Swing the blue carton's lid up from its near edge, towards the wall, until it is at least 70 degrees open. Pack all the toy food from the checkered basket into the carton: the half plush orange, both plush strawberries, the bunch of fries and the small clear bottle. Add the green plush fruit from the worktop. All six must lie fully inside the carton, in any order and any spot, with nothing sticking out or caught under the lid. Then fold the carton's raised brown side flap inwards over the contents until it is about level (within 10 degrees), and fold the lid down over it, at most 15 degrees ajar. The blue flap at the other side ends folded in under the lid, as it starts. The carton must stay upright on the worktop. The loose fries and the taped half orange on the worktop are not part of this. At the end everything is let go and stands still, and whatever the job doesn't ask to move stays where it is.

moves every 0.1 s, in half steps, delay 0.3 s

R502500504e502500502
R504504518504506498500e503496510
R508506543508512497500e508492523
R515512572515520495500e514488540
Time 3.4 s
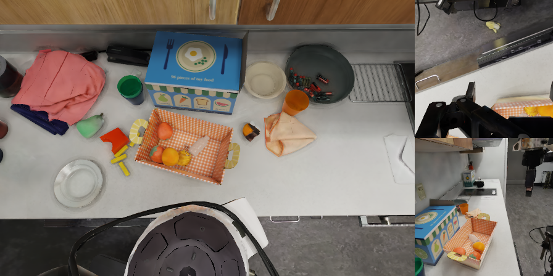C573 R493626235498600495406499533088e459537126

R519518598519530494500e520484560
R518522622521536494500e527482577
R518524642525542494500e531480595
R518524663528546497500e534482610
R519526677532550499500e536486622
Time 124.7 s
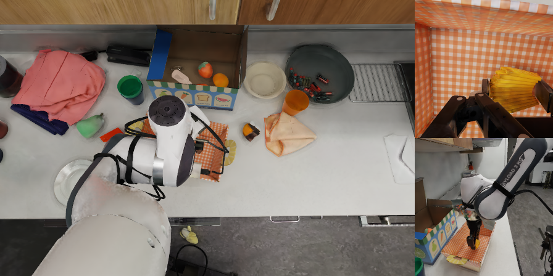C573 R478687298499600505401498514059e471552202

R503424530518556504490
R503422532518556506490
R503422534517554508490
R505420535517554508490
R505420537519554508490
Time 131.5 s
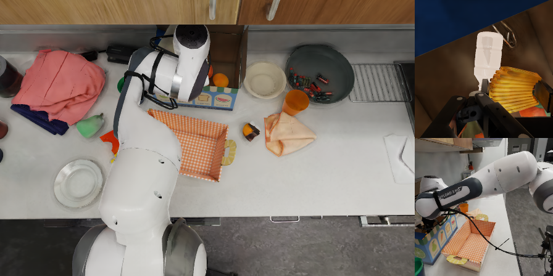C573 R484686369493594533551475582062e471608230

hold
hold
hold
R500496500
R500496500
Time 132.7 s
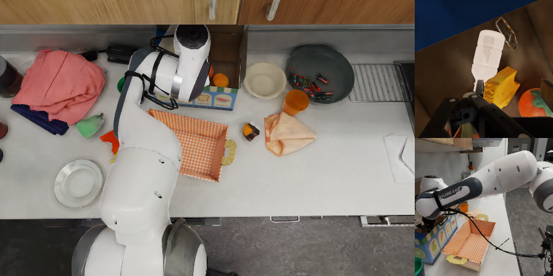C573 R484686369493594533551475582070e471606230

R504434520536506499500
R502438524542508502500
R498440520546510504500
R501438514548510507500
R498414498543510508500
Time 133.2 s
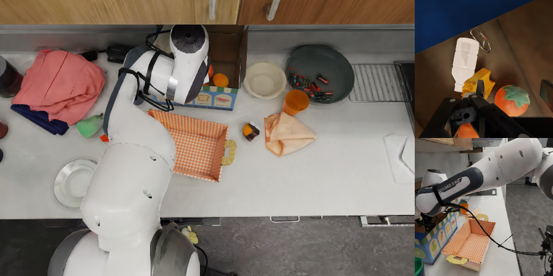C573 R486674374498588547553461575070e468596229

R496390483537508510500
R487378450522498504500
R477372421510488499500
R471400403499480492500
R466428392493476489500
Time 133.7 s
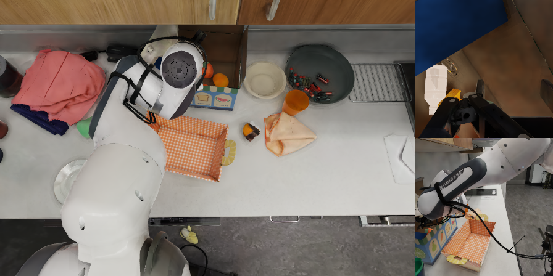C573 R485660377501570572559442556070e466583224

R466454392489476487500
R480480420491482489500
R479494426489480489518
R473500427487474485518
R468502433485472485516
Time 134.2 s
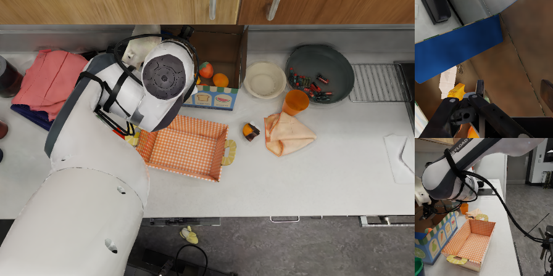C573 R477643362497569572548438562070e466563212

R459502430483468484500
R453504427483466484500
R460502438485470487500
R456508439485466489500
R449512441483464488500
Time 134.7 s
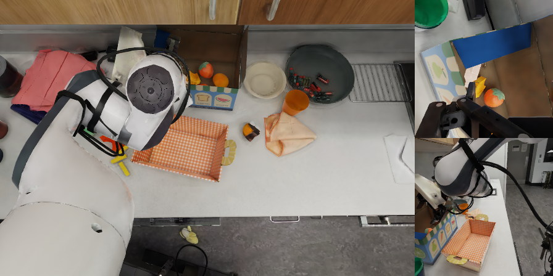C573 R470643349493575566531439573087e465554204

R458510454485468491500
R452510455487466491500
R446512457487464491500
R451512465489466493500
R447512467486466495500
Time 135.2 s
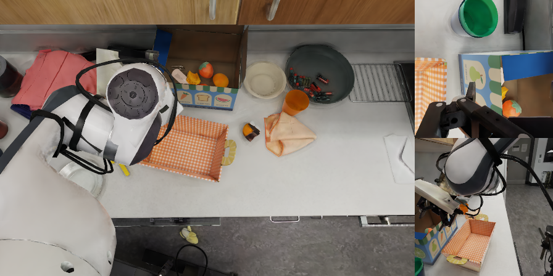C573 R458647336486583555508446584087e464549197

R443514468486462495500
R450510475488466495500
R444512477490464497500
R440516478490462497500
R447514483490466499500
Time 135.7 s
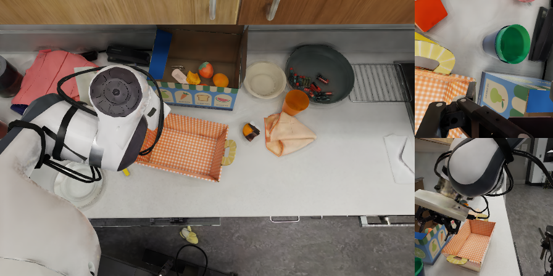C573 R447651328480587544489453587087e464547195

R445518487490464499500
R441524490490460499500
R450522499492466501500
R445528507490464501500
R440538514490460503500
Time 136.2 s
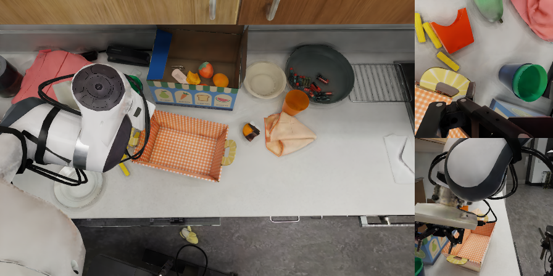C573 R434655321473591533468459586087e462547195

R453532526492466503500
R451538533489462505500
R448542535487458505500
R462530541489468505500
R459528546487466505500
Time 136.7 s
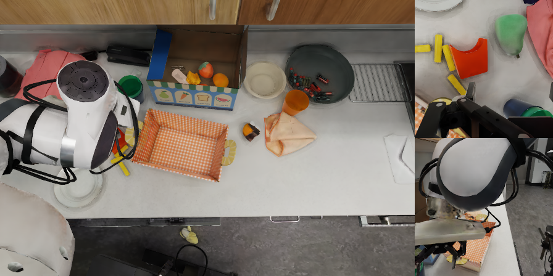C573 R422661314468593519448466578087e461549197

R461524547487466505500
R465518547489470505500
R465516549489472505500
R469514547489472505500
R472512545489474505500e506576565
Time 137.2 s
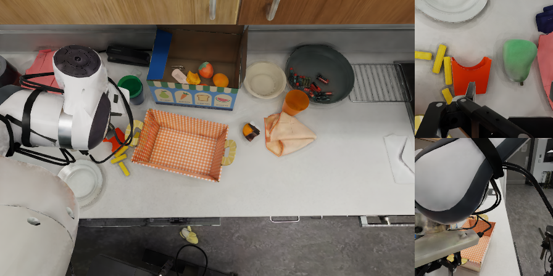C573 R413666313466594502430473566087e460556206

R475510546491478505500
R479510546493482505500
R484508545493484507500
R488506543493484507500
R488506541493484507500
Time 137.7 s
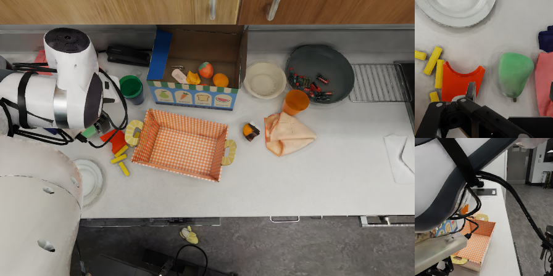C573 R407668314468594491420478557087e459564212

R490506539495488506500
R494506538497492506500
R499506534497496506500
R501504532499498506500
R503502530
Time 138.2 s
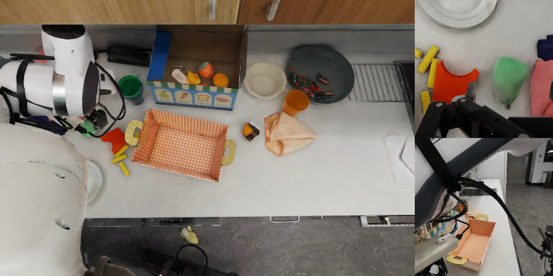C573 R405669316468594485417480551087e458569216

R503500528
R503498530
R503492532
R501484530
R500480522
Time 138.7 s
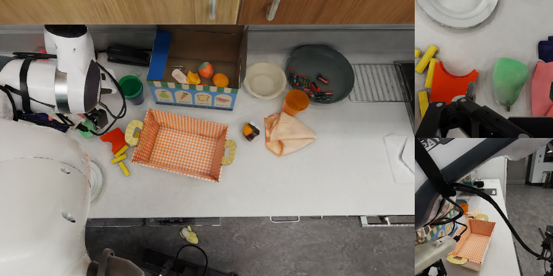C573 R404671316468593483416480550087e458571218

R499480512
R498486504
R498494498
R499500494
R501502494
